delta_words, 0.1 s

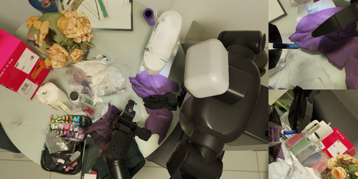R 61 1108 254, -100 1 -2, -1 62 78, 27. L -21 1086 251, 11 74 66, -50 62 -61, 9. Camera 1258, 0 96 28, 100 0 0

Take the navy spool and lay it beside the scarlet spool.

R left 3 up 1 near 1 tipaway 0 open 1 L right 1 down 1 tipaway 1 cw 2 tipleft 1 close 9
